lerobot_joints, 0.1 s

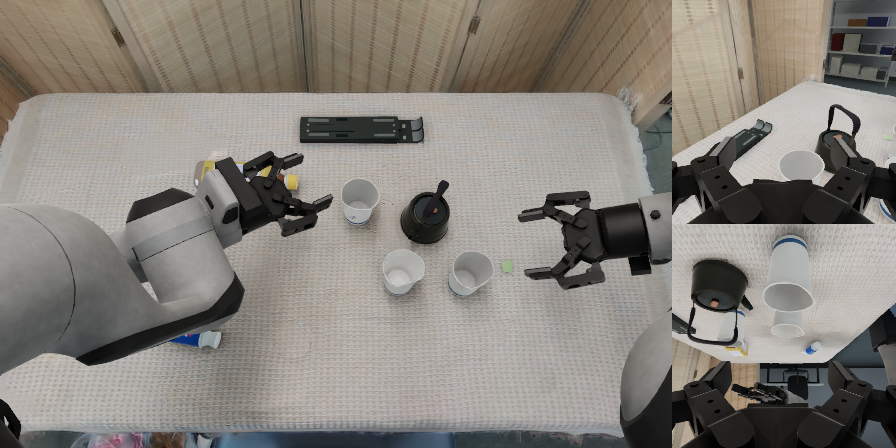R joints 16 17 -55 -130 57 90 -19, 423 -344 192, 10 84 -54, -99 12 -1, 85. L joints -4 16 -8 -134 -120 124 111, 565 -17 190, 48 -84 -25, -87 -49 -2, 85. Camera 197 -29 856, 39 -3 -92, -7 -100 0
{"right_j1.pos": 16.3, "right_j2.pos": 16.9, "right_j3.pos": -54.7, "right_j4.pos": -130.3, "right_j5.pos": 56.7, "right_j6.pos": 89.9, "right_j7.pos": -18.5, "right_grip.pos": 100, "left_j1.pos": -3.9, "left_j2.pos": 16.3, "left_j3.pos": -7.9, "left_j4.pos": -134.0, "left_j5.pos": -120.2, "left_j6.pos": 124.0, "left_j7.pos": 110.8, "left_grip.pos": 99}

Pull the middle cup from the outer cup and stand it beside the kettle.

{"right_j1.pos": 15.4, "right_j2.pos": 17.6, "right_j3.pos": -54.6, "right_j4.pos": -128.9, "right_j5.pos": 54.7, "right_j6.pos": 87.2, "right_j7.pos": -18.6, "right_grip.pos": 100, "left_j1.pos": -3.8, "left_j2.pos": 16.2, "left_j3.pos": -7.8, "left_j4.pos": -133.8, "left_j5.pos": -120.0, "left_j6.pos": 123.8, "left_j7.pos": 109.6, "left_grip.pos": 100}
